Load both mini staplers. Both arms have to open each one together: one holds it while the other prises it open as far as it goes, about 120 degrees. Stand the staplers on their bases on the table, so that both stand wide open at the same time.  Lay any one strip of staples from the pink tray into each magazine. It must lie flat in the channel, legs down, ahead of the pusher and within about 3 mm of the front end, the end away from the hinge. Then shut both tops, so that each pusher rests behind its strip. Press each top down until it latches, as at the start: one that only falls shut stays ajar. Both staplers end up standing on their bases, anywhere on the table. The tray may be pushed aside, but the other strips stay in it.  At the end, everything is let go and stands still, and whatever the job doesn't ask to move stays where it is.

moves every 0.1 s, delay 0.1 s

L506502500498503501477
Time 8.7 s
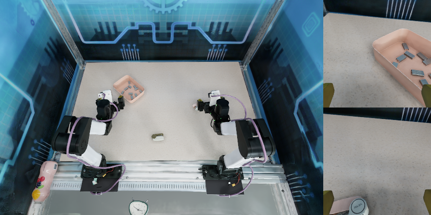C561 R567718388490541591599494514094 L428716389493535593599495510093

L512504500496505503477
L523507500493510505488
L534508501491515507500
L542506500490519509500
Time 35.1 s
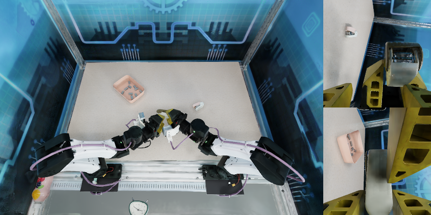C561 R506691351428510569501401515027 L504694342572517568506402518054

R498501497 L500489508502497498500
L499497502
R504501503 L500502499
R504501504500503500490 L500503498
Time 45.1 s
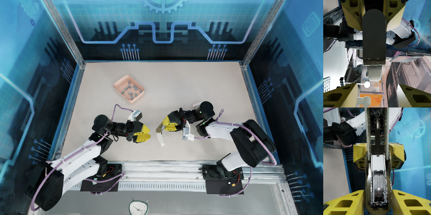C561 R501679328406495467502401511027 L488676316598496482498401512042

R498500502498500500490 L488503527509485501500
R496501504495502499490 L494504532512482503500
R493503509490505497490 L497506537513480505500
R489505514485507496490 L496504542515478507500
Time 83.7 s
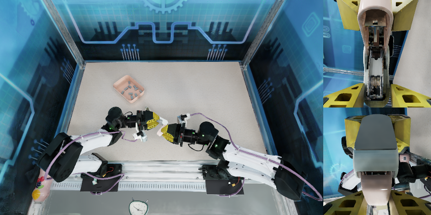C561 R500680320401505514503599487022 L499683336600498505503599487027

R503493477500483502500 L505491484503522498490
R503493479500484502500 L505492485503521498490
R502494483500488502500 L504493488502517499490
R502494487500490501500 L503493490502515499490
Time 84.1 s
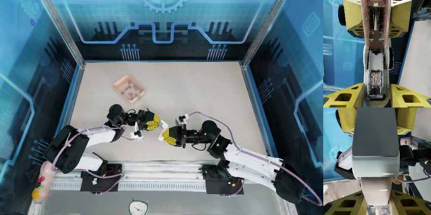C561 R501678314400503498503599488022 L500681332599496486503599488027

R502494489499491501500 L503493491502513499490
R502494490499491501500 L504493492501513499490
R502494492499492501500 L503494493501511499490
R501494493499493501500 L503493494501511499490
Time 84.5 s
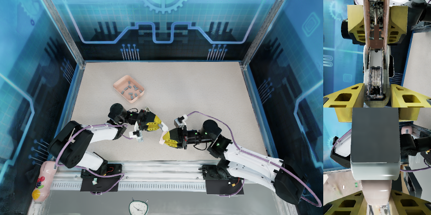C561 R502677310401501489503599489022 L501680329597495475503599489027

R501494493499493501500 L502493494501510499490
R500495496499496501500 L502494497501508499490
R500496498499497500500 L501495498501506500490
R499496498 L501495498502505500490
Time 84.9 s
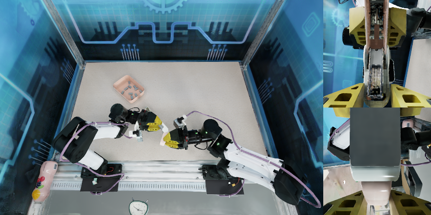C561 R502677309401501485503599488022 L501680328595493470503599488027

R499496498 L501495498502505500490
R499497498 L501496498502504500490
R499497498 L501496499502504500490
R499498499 L501497499501503500490
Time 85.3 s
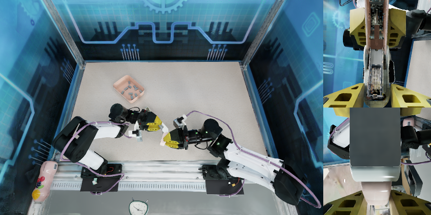C561 R502676309401500483502599488022 L501679327594493468503599488027

hold
hold
hold
R500502500
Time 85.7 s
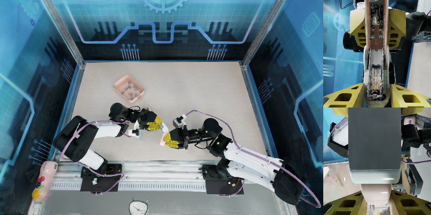C561 R502675308402500482502599489022 L501678327594493466503599489027

R500502501
R500502501
R500502500
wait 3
R500502501499501500521
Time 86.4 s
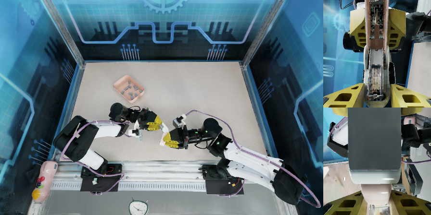C561 R502675308402500482502599489022 L501678327594493466503599489027

R500502501499501500521
R500501501500501500513 L501501503
L502501506498497500490
L502501507497496500490
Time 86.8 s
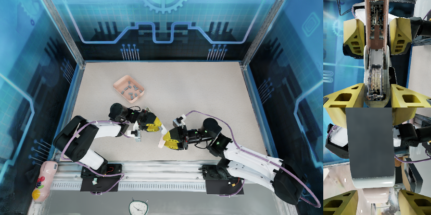C561 R502676308402501482504599486042 L501678325592495462502600492027

R500498500 L502501507497496500490
R500498500 L502500506497496500490
R500498500 L502500506498497500490
R510498502 L503503513495496502490
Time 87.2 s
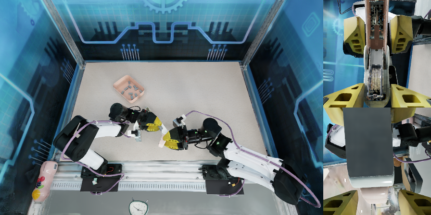C561 R502676308402501482504599486042 L501678326593494463503600491027

R520498504 L503506520493494504490
R534499506 L505510531490492506490
R541502503 L506515537487491509490
R536506499499496498500 L506516534486492509490
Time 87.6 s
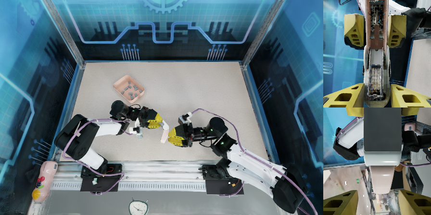C561 R509674313401499488500599490042 L502679332595495468501599487027

R525509504501499496500 L506521534484492511490
R517511511502504495500 L507525536482492512490
R511511513503506495500 L506524532484494511490
R508508520507510494500 L505528531482494512490
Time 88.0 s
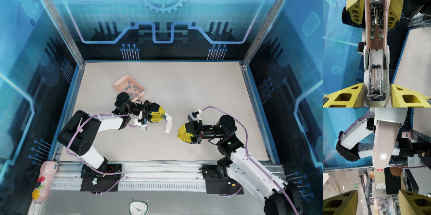C561 R517676318400501494501600492042 L505683343597499477495597475027

R506506524510513493500 L505532530480494514490
R504502521510511494500 L503526522484495511490
R505503528512515493500 L503530520482496513490
R507505532513517490500 L504534518481496515490
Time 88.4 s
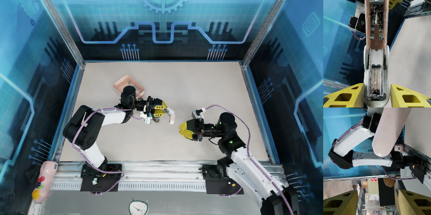C561 R519679323400506504506600498042 L507690353599507485487591459027

R511507538514520487500 L506539518478497517490
R514509540515521485500 L506542514477498519490
R517513539514520482500 L505545503476501520490
R519516536513519480500 L506544495476502520490
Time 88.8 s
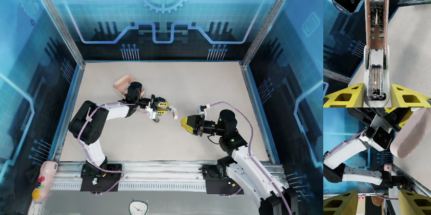C561 R522681333404515524517598508042 L510699361597520489477579443027

R522516534513517478500 L506542485476505520490
R524516531513516477500 L508541476475507520490
R527516528512515475500 L509537467476510520490
R528517526511513474500 L507534461476511520490
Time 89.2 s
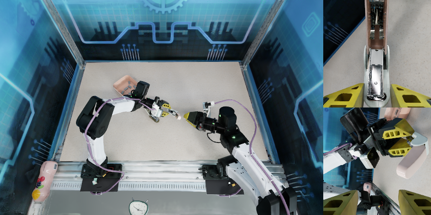C561 R528687342414529543538592513042 L513711362592537483463561430027

R530516523510512473500 L505530455477512520490
R532516521509510472500 L504527452477513520490
R533516516508509471500 L502523447477514520490
R535514514507507470500 L500519445477515519490
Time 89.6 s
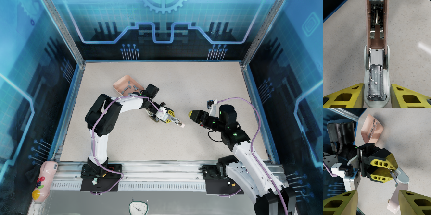C561 R536693349429544555560578514042 L517721354580551469446540426027

R533513510505505471500 L498516440478515519490
R530510508504504474500 L497512441479515518490
R521507505502502481500 L495507451482512513490
R516504503502501486500 L494506458484510511490
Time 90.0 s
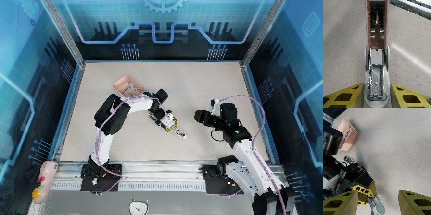C561 R545698352446558561579560513042 L519727341565559452431519430027

R512500503502501489500 L493507464485508509490
R510497503502501491500 L494506467486507508490
R507494503502500494500 L496507472487506505490
R504493503502500496500 L496506478489504503490
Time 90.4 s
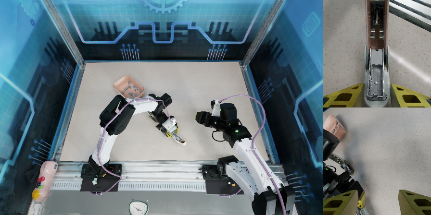C561 R548701352452563561584552512042 L518731335555562444425508435027

R502492503 L497505482490502501490
R502492503 L498504484491501501490
R501492503 L499503484491501500490
R501492502 L499506484491501500490
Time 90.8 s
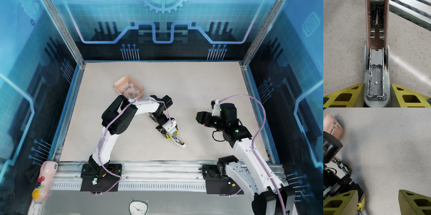C561 R548701352453563562585551512042 L517733334553562442424506436027

R501493502 L499508484491501500490
R501497501 L499507485491501499490
L499504485492501499490
L499503485492501499490
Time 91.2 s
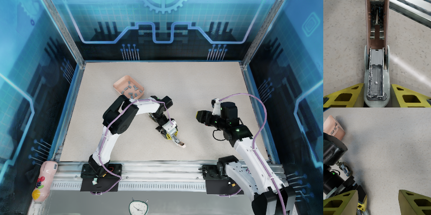C561 R549699352454563562586550513042 L517735333553562442424505436027

L499503485492501499490
L499503485492501499490
L499503485492501499490
L498502485492501499490
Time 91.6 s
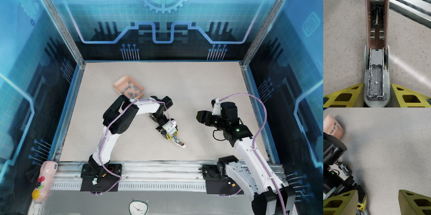C561 R549700352454563562586550513042 L517735333553561441424504436027

L498502488494501500490
L498501492496501500490
L498500496
L498500498
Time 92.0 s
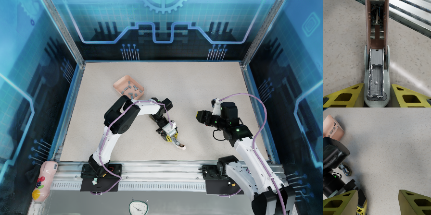C561 R549700352454563562586550513042 L518735330553557438423502436027

L498500499
L498500499
L498500499
L498500499
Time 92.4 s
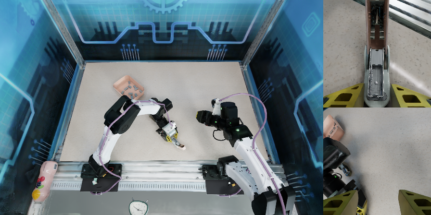C561 R549699352454563562586550513042 L518735330554557437423502436027

L498500499
hold
hold
hold
hold
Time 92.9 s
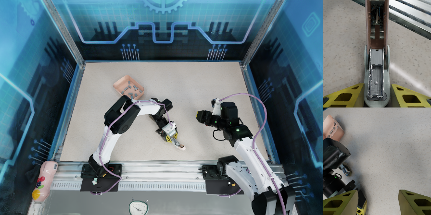C561 R549699352454563562586550513042 L517735329553557437423501436027

hold
hold
L500500501501500501517
L500500501501500501517
L500500501501500500515
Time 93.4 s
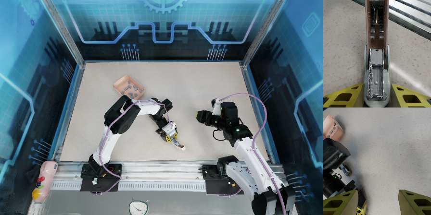C561 R549699352454563562586550513042 L517735329553557437423501436035

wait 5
L496493507
L491487513
L485477521501499500500
L482467529
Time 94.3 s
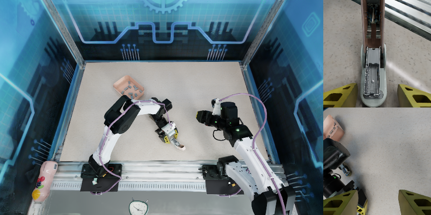C561 R549699352454563562586550513042 L516735330551558436422500437042

L483464537503494501482
L484464539504492503482
L484467539505490505490
L485466542506487506500
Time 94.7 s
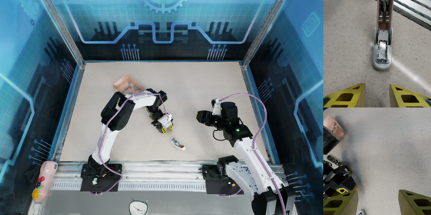C561 R549699352454563562586550513042 L510730341552562441426499433025

L484466544506484506500
L485466543506483506500
L484466543506482506500
L483467544507481507500
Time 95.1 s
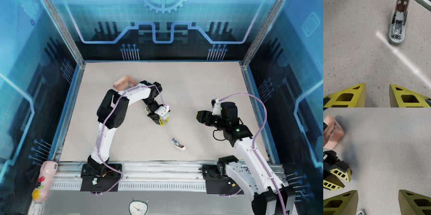C561 R549699352454563562586550513042 L505726353554569451435497424025

L484469541506482506500
L482469542506481506500
L480469543506479506500
L480470539505481506500
